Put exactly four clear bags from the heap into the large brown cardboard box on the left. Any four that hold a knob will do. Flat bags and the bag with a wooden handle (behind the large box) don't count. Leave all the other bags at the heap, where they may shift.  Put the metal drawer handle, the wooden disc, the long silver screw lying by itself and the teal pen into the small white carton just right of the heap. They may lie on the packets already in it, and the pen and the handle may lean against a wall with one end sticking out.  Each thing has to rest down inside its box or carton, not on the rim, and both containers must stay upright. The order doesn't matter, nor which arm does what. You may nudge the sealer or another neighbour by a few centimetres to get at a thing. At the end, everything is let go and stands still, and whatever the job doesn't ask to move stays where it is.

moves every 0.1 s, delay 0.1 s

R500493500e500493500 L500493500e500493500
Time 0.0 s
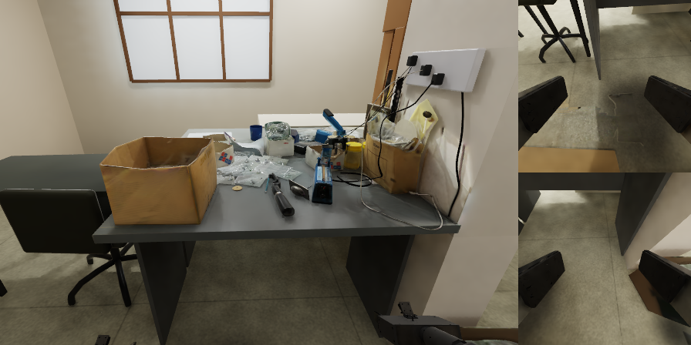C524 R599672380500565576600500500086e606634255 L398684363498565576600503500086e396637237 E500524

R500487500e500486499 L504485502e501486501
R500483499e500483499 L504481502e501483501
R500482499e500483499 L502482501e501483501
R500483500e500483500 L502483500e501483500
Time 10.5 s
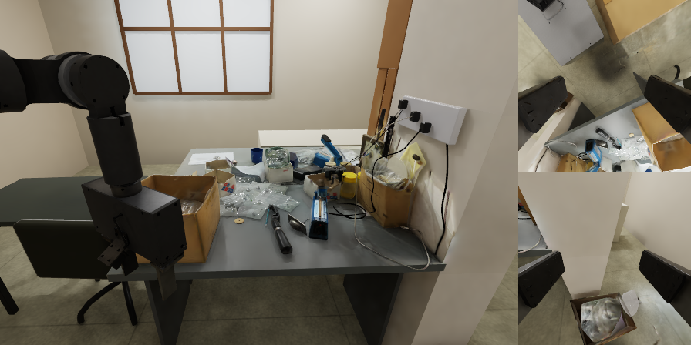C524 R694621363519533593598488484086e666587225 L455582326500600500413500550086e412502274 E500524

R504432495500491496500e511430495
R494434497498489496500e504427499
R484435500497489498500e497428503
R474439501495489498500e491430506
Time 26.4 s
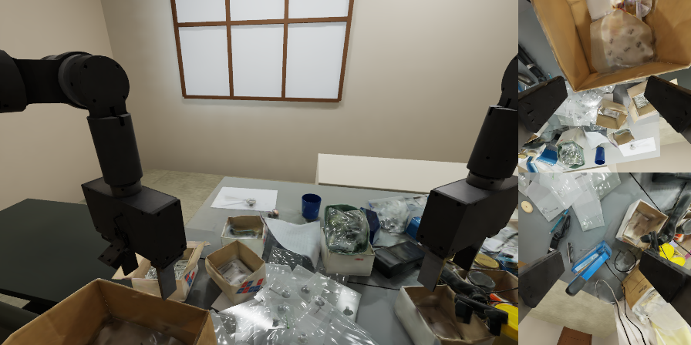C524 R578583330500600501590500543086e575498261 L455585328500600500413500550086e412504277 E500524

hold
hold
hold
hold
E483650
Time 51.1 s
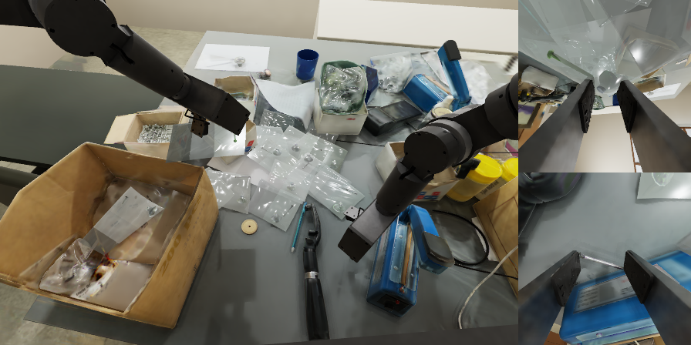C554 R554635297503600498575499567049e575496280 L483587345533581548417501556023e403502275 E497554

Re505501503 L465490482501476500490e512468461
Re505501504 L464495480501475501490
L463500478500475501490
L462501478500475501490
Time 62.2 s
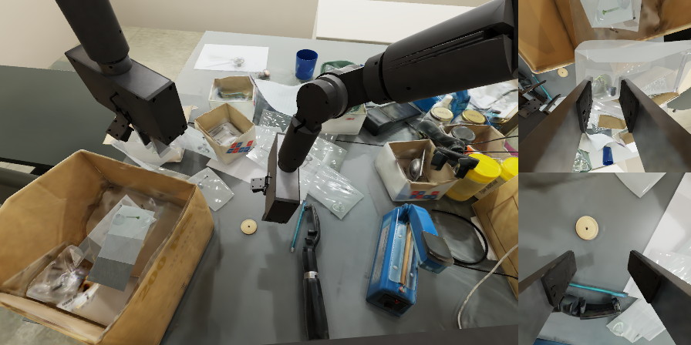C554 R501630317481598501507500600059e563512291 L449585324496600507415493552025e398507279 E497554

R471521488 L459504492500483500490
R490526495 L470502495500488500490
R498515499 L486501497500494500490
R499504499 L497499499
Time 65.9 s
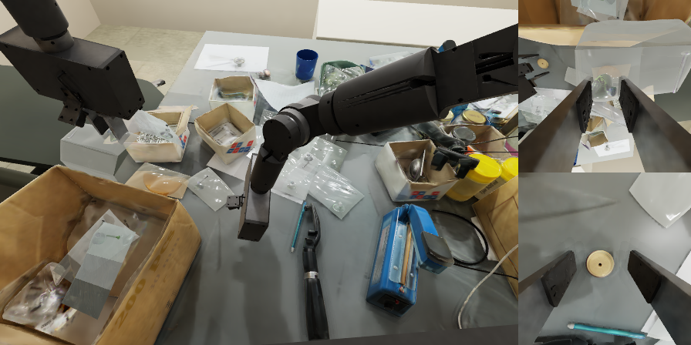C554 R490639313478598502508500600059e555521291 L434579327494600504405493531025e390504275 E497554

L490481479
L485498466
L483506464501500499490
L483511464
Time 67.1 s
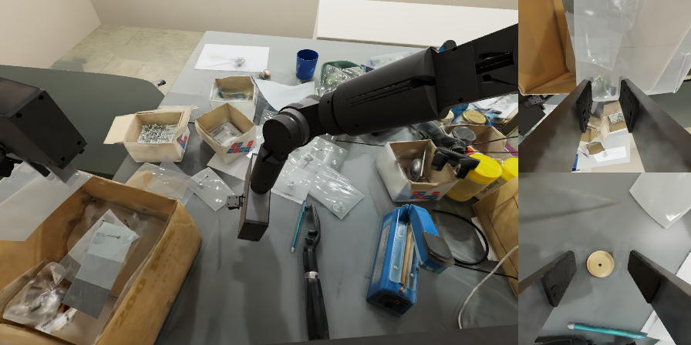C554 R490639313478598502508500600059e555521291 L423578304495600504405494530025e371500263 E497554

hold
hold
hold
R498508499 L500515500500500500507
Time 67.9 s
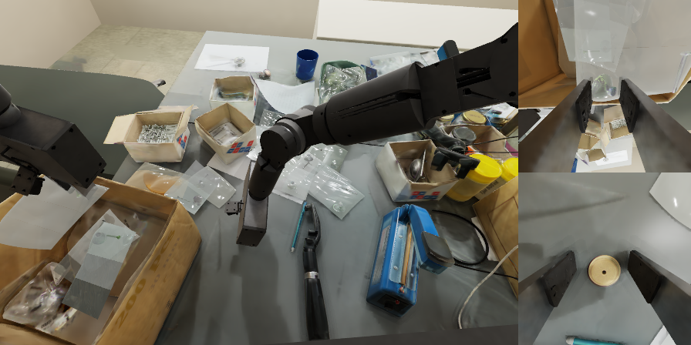C554 R489644312478598501508501600058e554524292 L423592304495600506405493530026e370504267 E497554

L500551500
R500500501e505504506 L500537500
R500498501e506504506 L500524500 B500500507
R500499500500499499495 L500512500500500500517 B500500506
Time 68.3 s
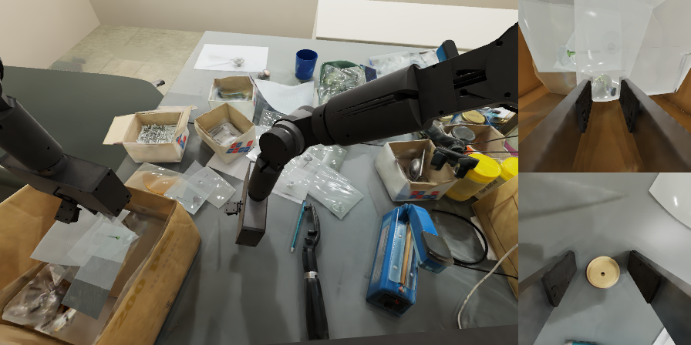C554 R488644312478598502508500600058e554525293 L423612305495600505405494530026e370511273 E497554

R500500500500500499495 L500503499500500500517
R500500500500500500494 L500500500500500500505
R500500500500500500494
R500500500500500500494
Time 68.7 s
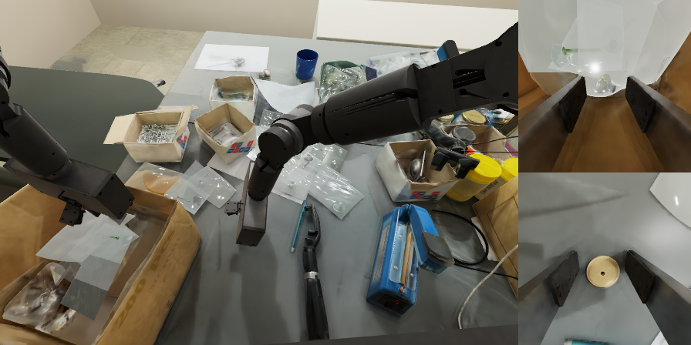C554 R489644312479598502508500600051e554526293 L423613305495600506405494530042e370512274 E497554

R500500500500500500494
R500500500500500500494
R500500500500500500494
R500500500500500500494
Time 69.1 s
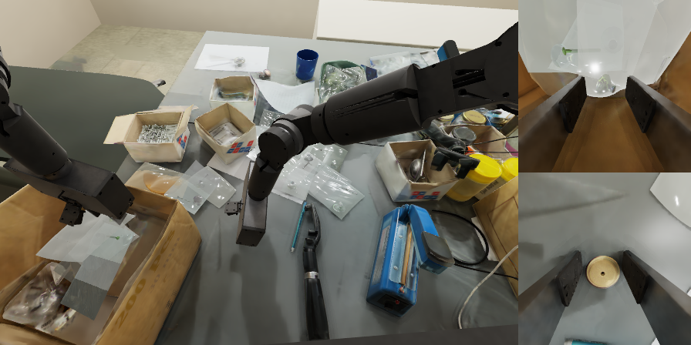C554 R489644312479598502508500600043e554526293 L423613305495600506405494530042e370512274 E497554

R500500500500500500494
R500500500500500500494
R500500500500500500494
R500499500500500500495
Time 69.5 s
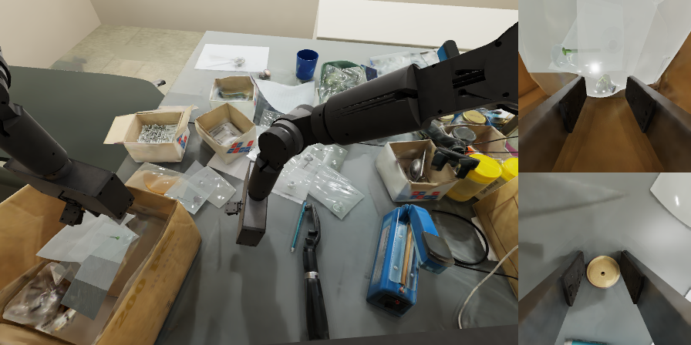C554 R489644312479598501508500600039e554526293 L423613305495600506405494530042e370512274 E497554

R500500500500500500495
R500500500500500500507
hold
hold
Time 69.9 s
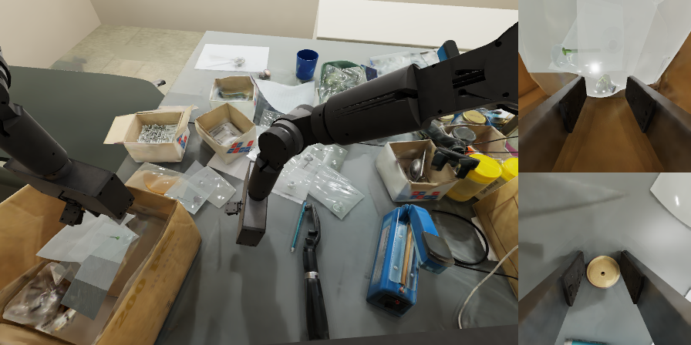C554 R489644312479598501508500600039e554525293 L423613305495600506405494530042e370512274 E497554

hold
R500484500 L500488500
R501469500 L500475500
R516461508 L500460500
R532457513500499498500 L501448500
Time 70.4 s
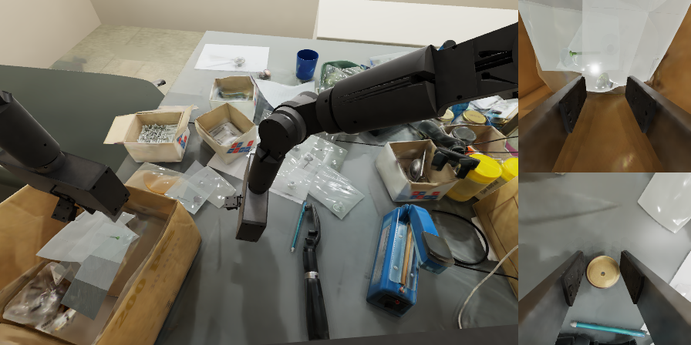C554 R490636312479598501507500600039e557520292 L423607304495600504405494530042e370509272 E497554

R547469518500498497500 L512449509500501499500
R556483522500498497500 L522454517500503499500
R559488523500499497500 L534473524500505500500
R559488523500499497500 L543490530499507500500
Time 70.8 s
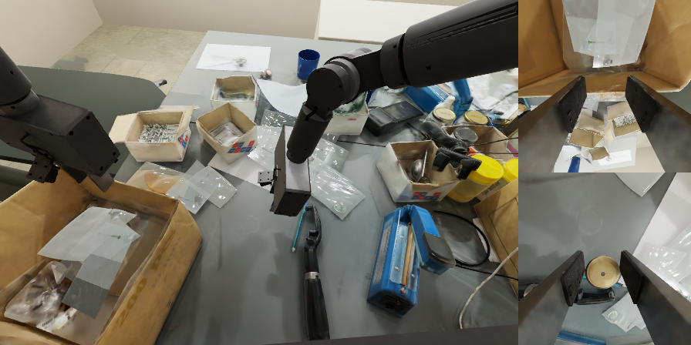C554 R511624320483599500504500600039e573510293 L430586310496600505406495533042e377504270 E497554

R559489523500499496500 L544505531498509499500
R559489523500498496500 L543516530498509499500
R559491522500498497500 L534532524498508499500
R560493522500499497500 L527544518498508499500
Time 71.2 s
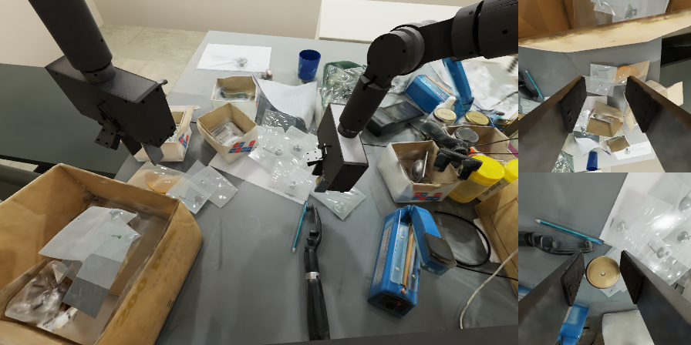C554 R537620330489599500501500600039e590507294 L448589323498600504411497546042e396508280 E497554

R560494522500499497500 L518551512499508500500
R560495522500498497500 L512556507499508500500
R560497522500498496500 L509556506498508499500
R560499521500499496500 L509556506498507499500
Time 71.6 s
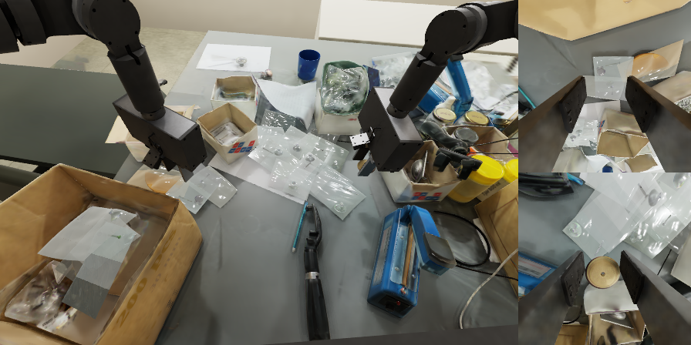C554 R563617340494600500497500600039e604507294 L456612329500600502417499556042e403520288 E497554

R559500522500499497500 L507549504499505500500
R558501521500499497500 L505541502499504500500
R545501516500499497500 L503533501
R533500511 L501528500
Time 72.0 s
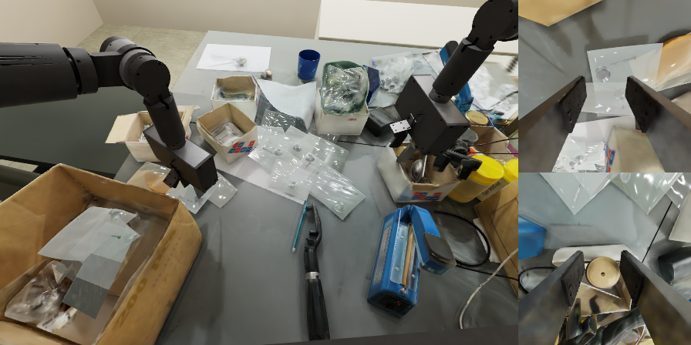C554 R588617350499600501495499600039e614510293 L459632330500600500422500562042e407532292 E497554

R516500505 L500514500
R504501501e496499500 L500503499e502497499
Re495498500
hold
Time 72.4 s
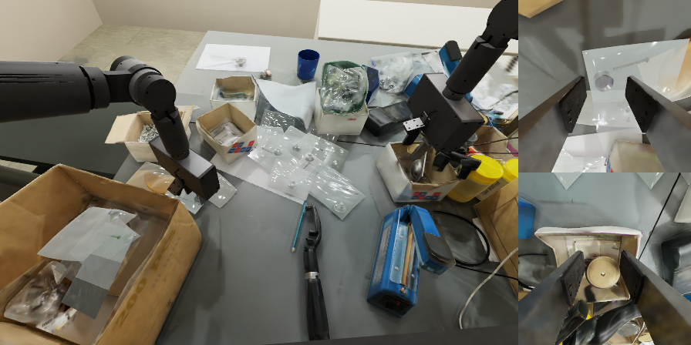C554 R595618351501600500495500600039e616512294 L458638330500600499422501562042e408535293 E497554

hold
hold
hold
hold
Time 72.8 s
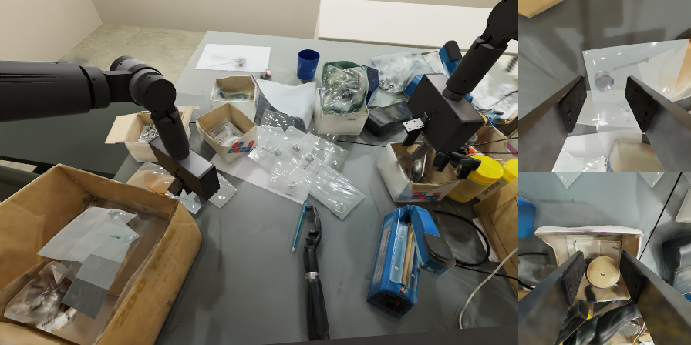C554 R595618351501600500495500600039e615512294 L458638330500600499422501562042e408535293 E497554

R499513499500500499500 L501506500
R499527499 L502512500
R500534499 L501513499
R500535500 L500513499
R500527499 L500510500
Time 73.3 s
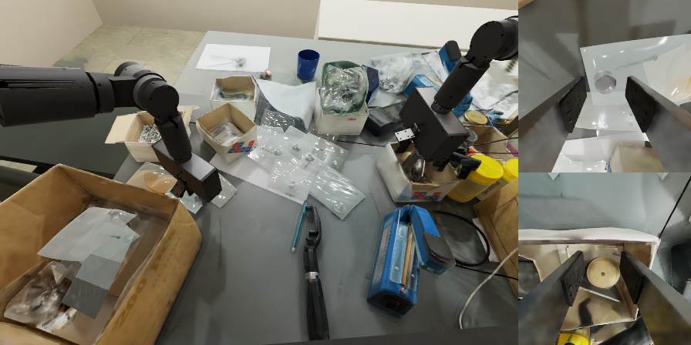C554 R594629352501600501495499600039e614516297 L459640330500600500422501562042e409536293 E497554

R500500500 L500500500
R500500500 L500500500
R500506501 L501499501
R500503499
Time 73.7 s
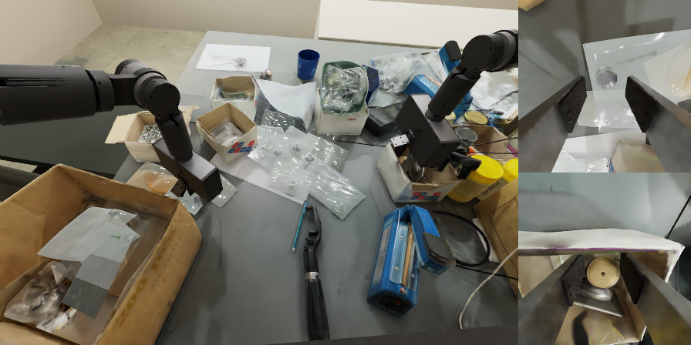C554 R594633352501600501495499600039e614518298 L460639330500600500422500563042e409536293 E497554

hold
hold
hold
R500500500500500500514
R500500500500500500508
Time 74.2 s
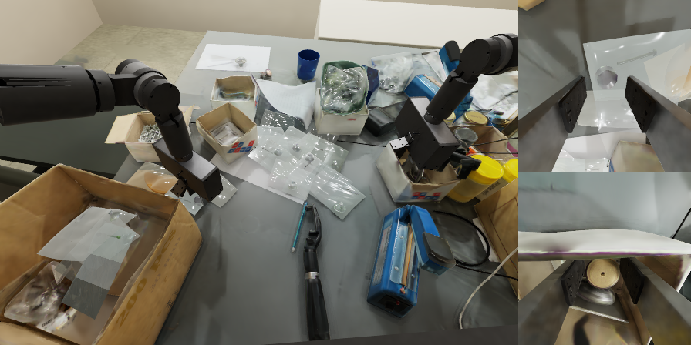C554 R594634352501600501495499600044e614519298 L460639330500600500422500563042e409536293 E497554

hold
hold
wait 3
R500485500 L500484500
R499471500 L500468500
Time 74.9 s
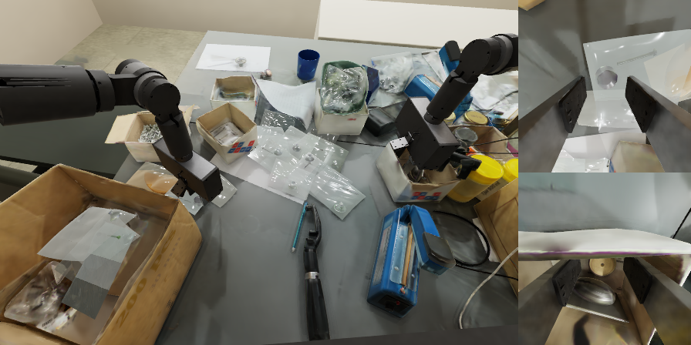C554 R594633351501600500495500600048e614518298 L460638330500600499422500563042e409535293 E497554

R495461500500501501500 L488453503500498499500
R491455498500502501500 L475444505500497499500
R471472494498512505500 L463446508501495500500
R452491490495522509500 L455452508501493500500
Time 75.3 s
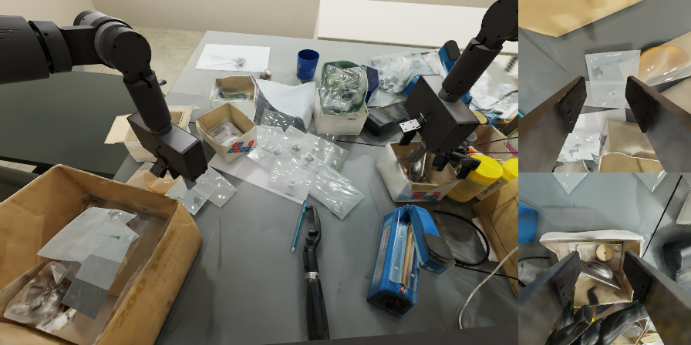C554 R590617351499600500500500600048e613511294 L452618331501600499420501560042e402525290 E497554

R446498487494523510500 L453454509500493500500
R445500486494523509500 L454455509500493500500
R444500487494523510500 L464464507500494500500
R444500487495522510500 L473474505500495500500
